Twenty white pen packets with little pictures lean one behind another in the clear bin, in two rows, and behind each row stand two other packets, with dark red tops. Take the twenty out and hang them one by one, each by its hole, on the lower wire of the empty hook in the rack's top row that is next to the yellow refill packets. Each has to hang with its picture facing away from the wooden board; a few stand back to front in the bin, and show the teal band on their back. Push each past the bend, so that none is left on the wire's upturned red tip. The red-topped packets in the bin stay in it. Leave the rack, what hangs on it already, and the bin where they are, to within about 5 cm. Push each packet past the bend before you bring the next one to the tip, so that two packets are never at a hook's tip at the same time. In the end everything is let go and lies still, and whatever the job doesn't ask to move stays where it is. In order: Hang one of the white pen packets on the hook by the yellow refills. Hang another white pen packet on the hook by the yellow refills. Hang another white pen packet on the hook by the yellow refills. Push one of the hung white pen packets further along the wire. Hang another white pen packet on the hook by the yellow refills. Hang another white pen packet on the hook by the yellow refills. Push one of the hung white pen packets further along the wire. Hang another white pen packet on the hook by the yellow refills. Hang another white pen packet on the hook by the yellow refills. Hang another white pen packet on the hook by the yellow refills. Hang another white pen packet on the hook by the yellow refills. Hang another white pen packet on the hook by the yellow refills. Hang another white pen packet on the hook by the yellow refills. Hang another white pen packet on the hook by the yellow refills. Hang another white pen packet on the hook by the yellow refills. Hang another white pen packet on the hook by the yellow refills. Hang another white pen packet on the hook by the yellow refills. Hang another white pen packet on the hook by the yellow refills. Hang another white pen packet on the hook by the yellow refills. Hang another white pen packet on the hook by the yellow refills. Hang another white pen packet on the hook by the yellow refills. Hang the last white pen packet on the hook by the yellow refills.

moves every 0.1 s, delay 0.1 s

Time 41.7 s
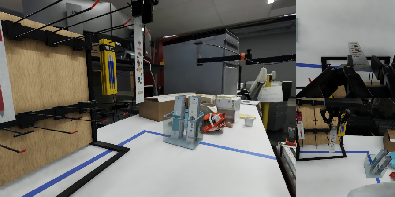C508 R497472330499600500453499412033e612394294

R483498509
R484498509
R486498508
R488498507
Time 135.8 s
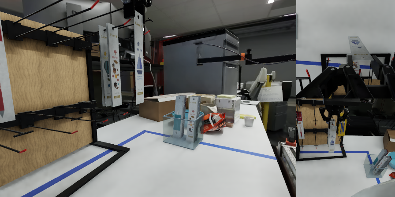C508 R493472331499600500452499412033e609393301

R486499510
R486499510
R487499510
R489499509
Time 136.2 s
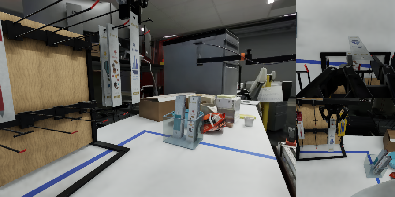C508 R491472332499600500452499412033e607392302

R490499509
R492499508
R493499508
R493499508
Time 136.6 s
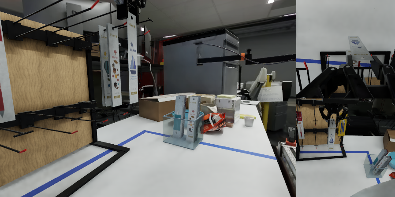C508 R490472333499600500452499412033e606392302

R494499508
R494500507
R496500505
R498500502
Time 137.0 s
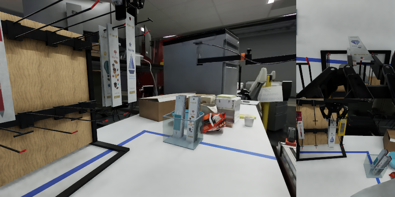C508 R488472335499600500453500412033e605392303

hold
R500499498
R501498498
R501498498
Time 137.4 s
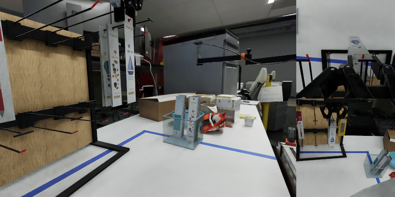C508 R488472335500600500454500411033e604392304

R501498498
R501498498
R502498499
R502498499
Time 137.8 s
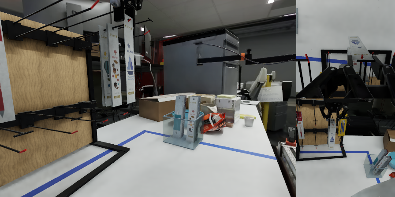C508 R488472335500600500454500411033e603392304

R502498499
R502499499
R496503503
R490507506
R481507510
R472507515
R467507517
R463505518
R469503515
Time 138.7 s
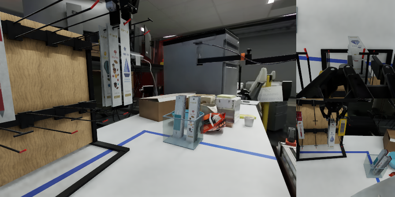C508 R483473338501600500453500412033e599391306

R478503510
R485503506
R490502504
R493502504500499501520
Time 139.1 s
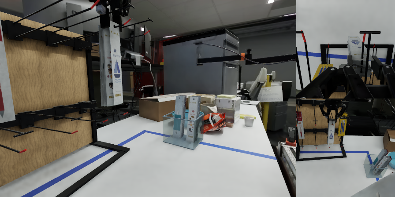C508 R479473339500600500453500412033e594391307

R494502503500499501520
R496502502500499500520
R498503501500499500514
R501505501500500499505
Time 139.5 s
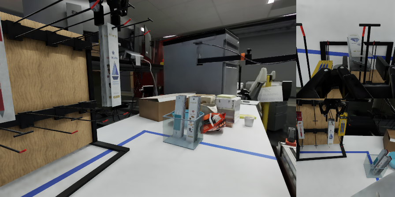C508 R477473340499600500453500411053e593391308

R502505500
R512503495
R521501490
R534500483
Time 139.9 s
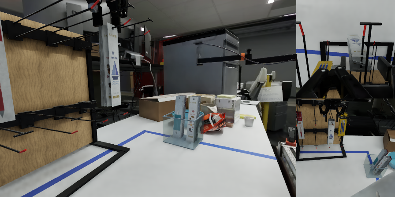C508 R477474340500600500454500411053e594391307

R546498477
R550497475
R555497473500502500500
R559498472499505500500
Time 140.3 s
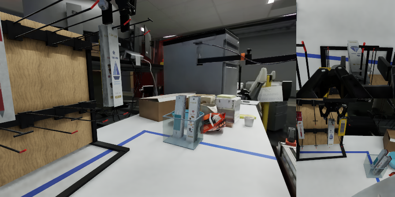C508 R484473337500600501455500411053e600391305

R561500472499507499500
R563502475498513499500
R564505478498518499500
R557506481498519499500e551519473
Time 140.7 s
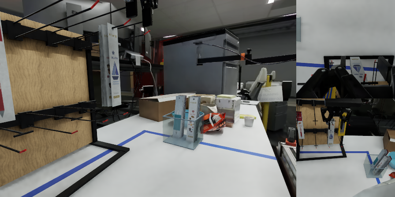C508 R498473332501600501450501414053e613394301

R557509489497521499500e547521471
R557511496497523498500
R551511499497521498500
R550513504497522498500
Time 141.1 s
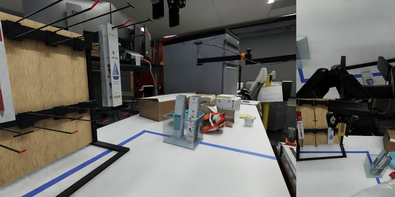C508 R513475331502600499433501425053e625398295

R549515508497523499500
R544514508497521499500
R544516513496522499500
R543517517496523499500
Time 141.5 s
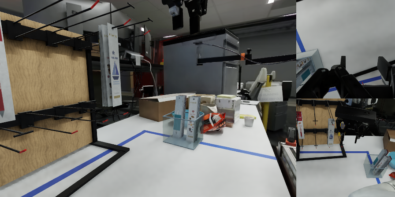C508 R522478336503600498422501437053e630402291

R538516516496521499500
R536517521497522499500
R535517525497523499500
R531516523498521498500
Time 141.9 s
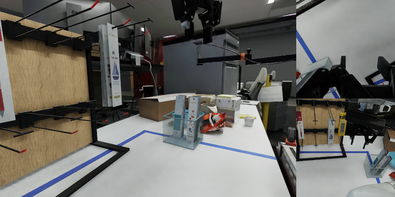C508 R532482344503600493410499456053e631404286

R527517528498522499500
R523518531499523499500
R518518530499521499500
R514520534498521499500
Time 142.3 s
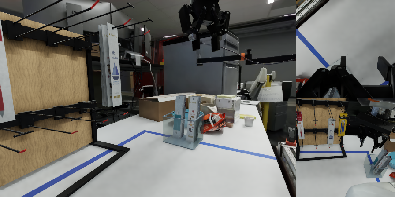C508 R539486354502600490403499474053e629403284

R511521537498523499500
R509519534498521498500
R507518537497522498500
R505516540497522498500
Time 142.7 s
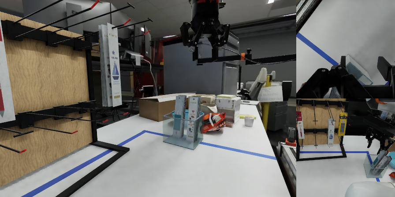C508 R541490363500599489400499490053e623400286

R503513537497520498500
R501513540497521499500
R499514542497523499500
R498513537497521499500
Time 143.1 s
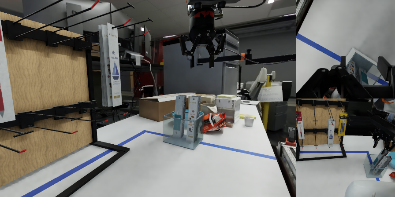C508 R543495376498599487401499511053e615396292

R498516537496522500500
R497519538495523501500
R497518533495522501500
R498524532495523501500
